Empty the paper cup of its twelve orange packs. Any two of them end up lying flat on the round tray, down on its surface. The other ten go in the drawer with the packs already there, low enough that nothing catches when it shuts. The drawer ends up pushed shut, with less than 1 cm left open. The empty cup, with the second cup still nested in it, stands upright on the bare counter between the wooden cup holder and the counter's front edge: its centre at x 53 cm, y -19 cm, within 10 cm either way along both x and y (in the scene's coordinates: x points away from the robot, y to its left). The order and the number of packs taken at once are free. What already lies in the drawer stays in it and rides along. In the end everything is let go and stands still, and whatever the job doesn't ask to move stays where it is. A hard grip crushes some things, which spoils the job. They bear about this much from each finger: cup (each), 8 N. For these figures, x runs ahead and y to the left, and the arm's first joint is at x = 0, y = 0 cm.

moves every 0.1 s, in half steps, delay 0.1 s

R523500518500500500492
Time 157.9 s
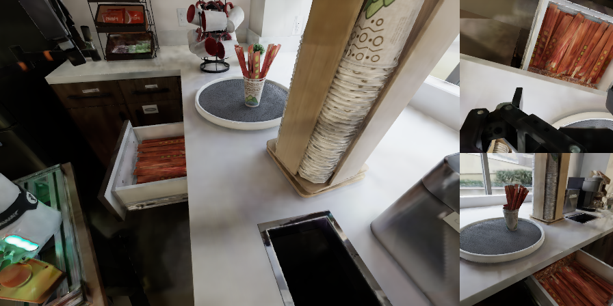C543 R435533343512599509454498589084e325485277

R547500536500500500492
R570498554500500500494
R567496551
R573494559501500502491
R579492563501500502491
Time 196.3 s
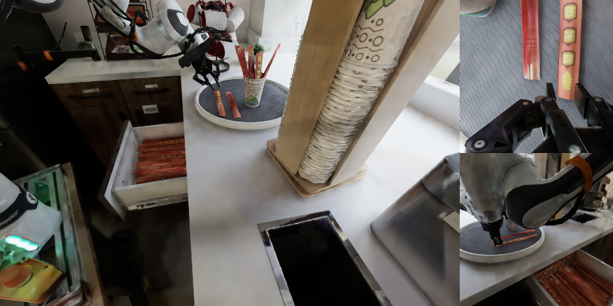C543 R489596458552585494415551489024e407500359

R505500511
R502500505
hold
hold
hold
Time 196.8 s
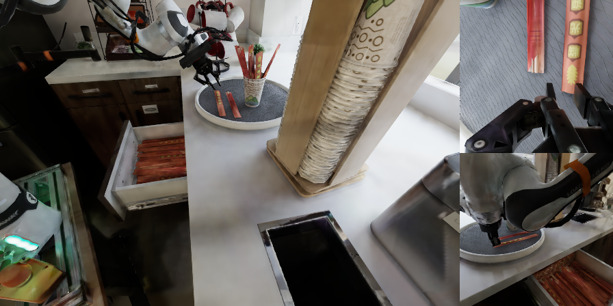C543 R490596460554584496416553488024e407500360

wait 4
R487472495
R473444495
R487402482509508505510
R500368467518516510510
R520358447526526519508
R534362430530532524500
R540374423532532527500
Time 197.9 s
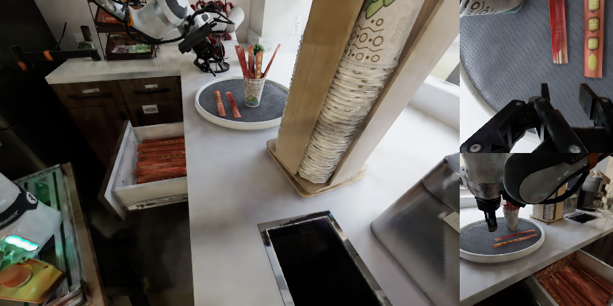C543 R493577460552585502415552501034e406494355

R538384424533530529500
R536394429533530529500
R535400436535528528500
R538408439537528527500
R543414441537526527500
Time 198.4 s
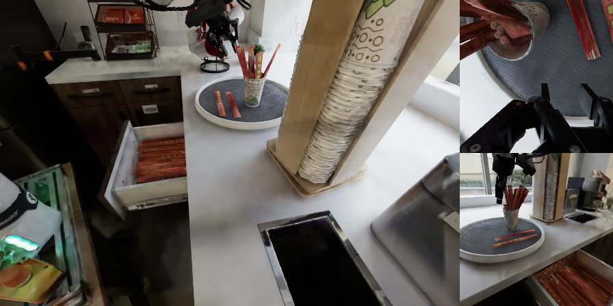C543 R506555447543590512413537533034e407487344

R547428444536524526500
R547438448535522524500
R535456460529516520500
R536464464529514520500
R540468462531516519500
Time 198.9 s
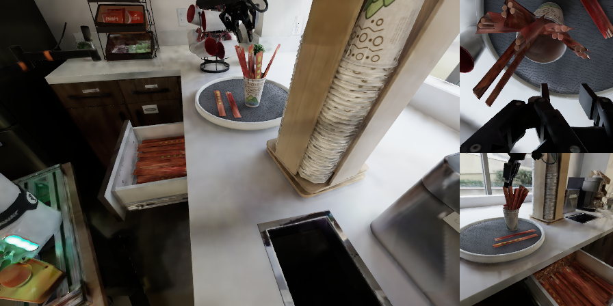C543 R519542436535590524418517555034e410484336

R536472468528512518500
R544472462530514517500
R546474466529514515500
R543478469529512515500
R530486484522506510500
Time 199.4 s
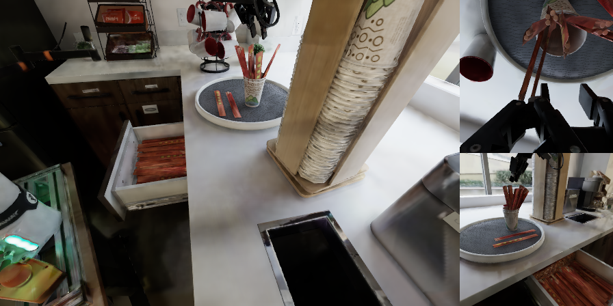C543 R529537427532589534427500568034e412484332

R525490491519504509500
R519490498519502509500
R518490501518502510500
R517490499517502508500
R515490500514500507500
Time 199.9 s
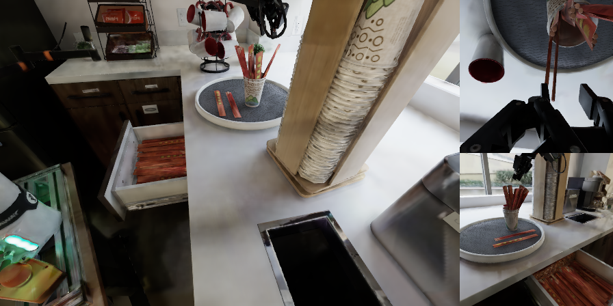C543 R535535422531586540432490573035e415485330

R512492501514500507500
R510492502513498505500
R508492503513498505500
R510492502511498506500
R505492506511498504500
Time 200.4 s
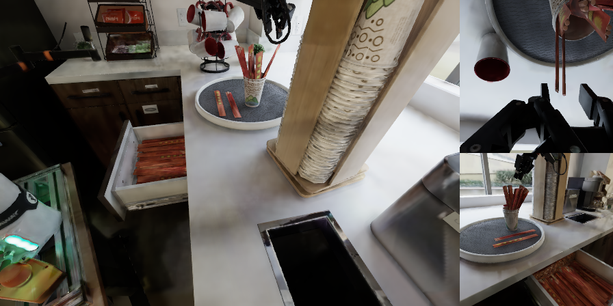C543 R538534420530585543436485575035e416486329

R501494508509496505500
R497496512508494503500
R493496514506494504500
R492496512506494504500
R492496512506494504500
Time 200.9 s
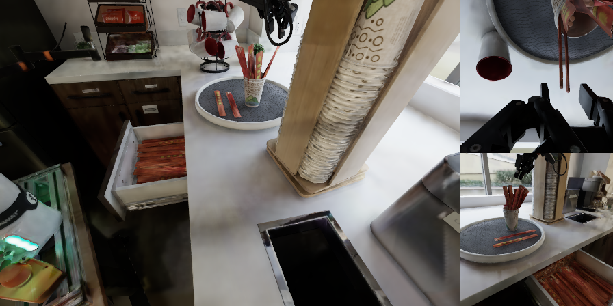C543 R540534419530584544437483575035e417486329

R493498510505494502500
R495500504503494501500
hold
hold
hold
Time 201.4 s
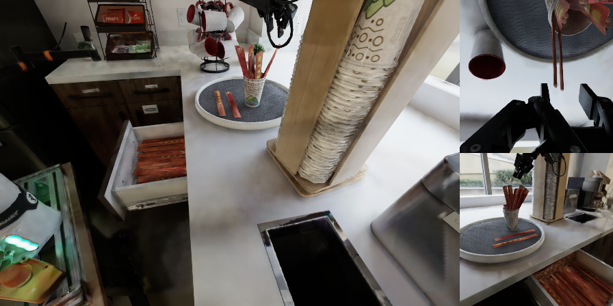C543 R539534421529583547435481573035e418487328

hold
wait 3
R504522509
R511538519
R516550526502500499500
R520550528
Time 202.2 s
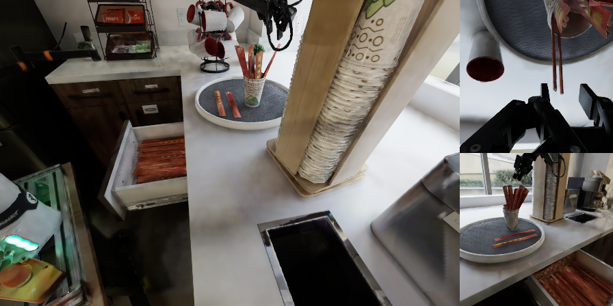C543 R539536421527584547434480573035e418487329

R522540529
R521530528502502495500
R521520526501502493500
R519514522501502493500
R518512520501502493500
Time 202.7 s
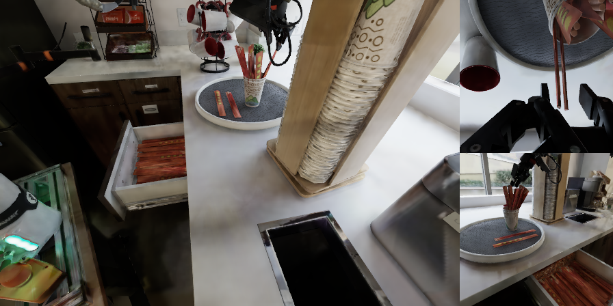C543 R541544425526584548434479572035e422491330

R519514518501502493500
R518514516501502493500
R518514516499502494500
R515508513499502494500
R514504511499502494500
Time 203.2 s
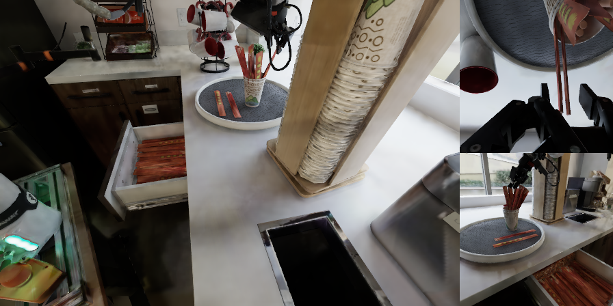C543 R542547427526583549434478572035e423493331

R512500508499502492500
R512498508499502492500
R510498507499502492500
R510500507499502492500
R509502505498502495500
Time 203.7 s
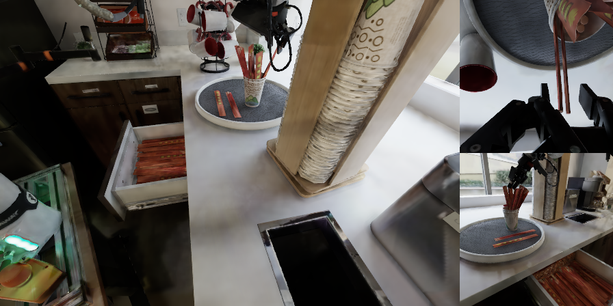C543 R542547428527583549434478572035e424494332

R506504499
R505504496
R505500496
R503500497
hold
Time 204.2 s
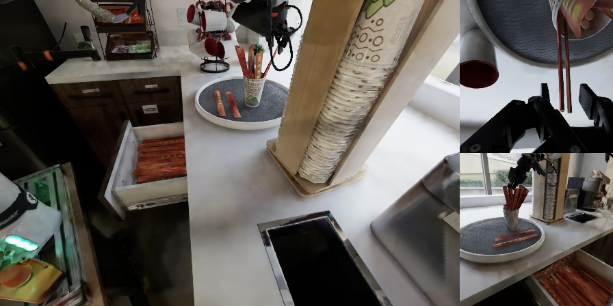C543 R543547428529583548433481572035e424494333

hold
hold
hold
hold
hold
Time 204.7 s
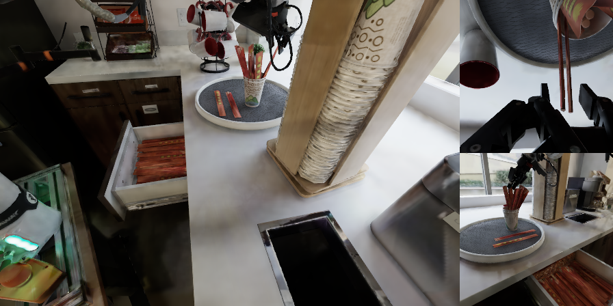C543 R543547428529583548434481573035e424494333

hold
hold
R499500498500500500465
R499500498500500500465
R499500498500500500468
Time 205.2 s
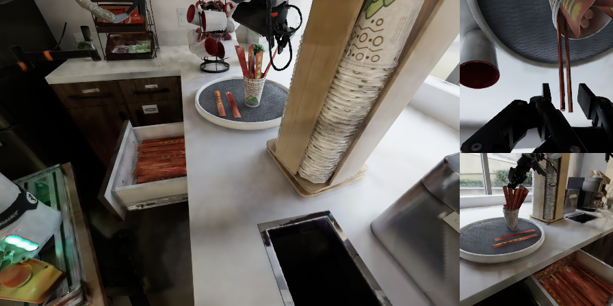C543 R543547428529583548434481573027e424494333

R498500501500500500478
R498500501500500500487
hold
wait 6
R504484498
R509468500
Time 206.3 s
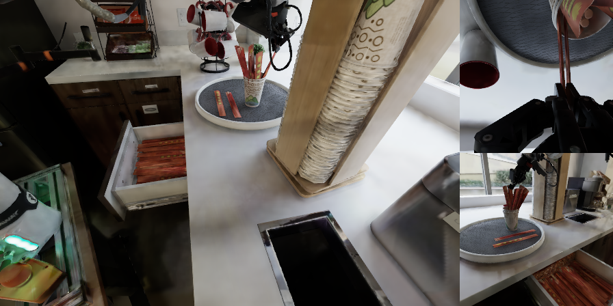C543 R543547428529583548434481573004e424494333

R518438501
R524416500
R527396497502500499496
R528386494505500496496
R523380487509502491496
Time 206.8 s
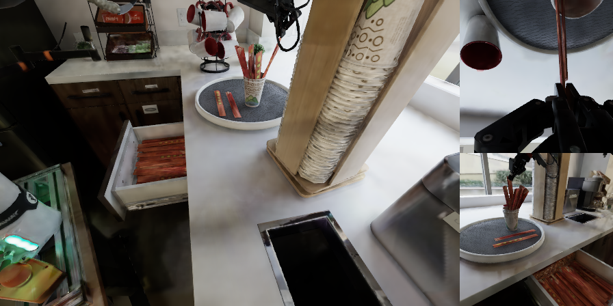C543 R546534428531582549434481573004e424495333

R518378481512502488496
R508416483510500493496
R500452485505500498496
R495480489
R493496494
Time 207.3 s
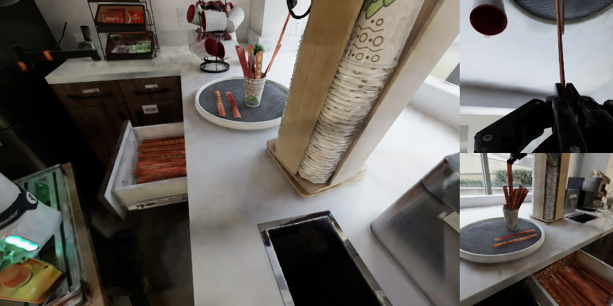C543 R550516426538577552435483574004e424495333

R493498494
R493498494
R493498494
R493498494
R492498497
R493498499
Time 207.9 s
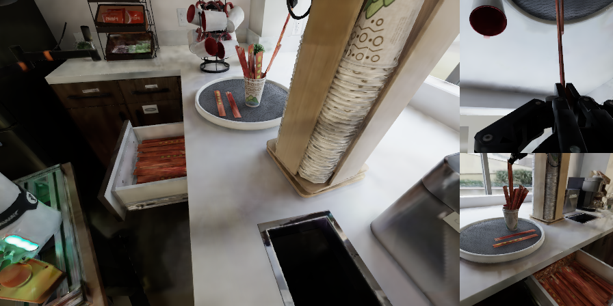C543 R550516425537577552435481574004e424494333

R494498501
R496500500
hold
hold
hold
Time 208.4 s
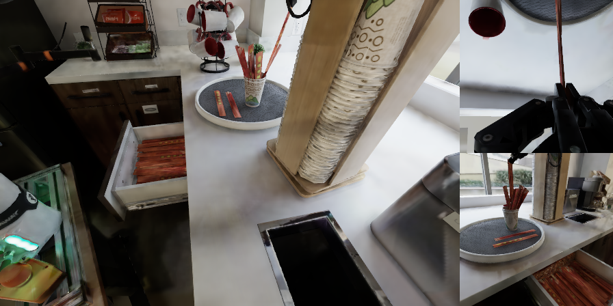C543 R549516425536577553435481573004e424494332

hold
R498508470498494501496
R497512440496492500496
R499510435494492501496
R480512426491490500496
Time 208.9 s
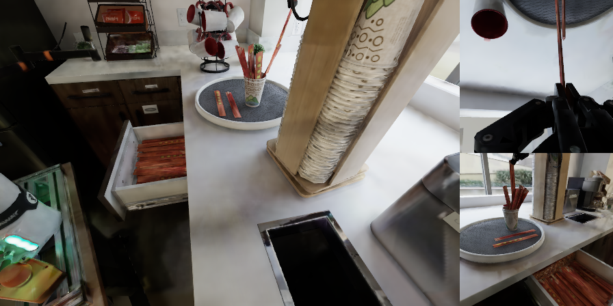C543 R549517422535577553433481571004e423493330

R460516426487486501496
R451518435487486501496
R432520443486484502496
R418522449486482502496
R407524454485482500496
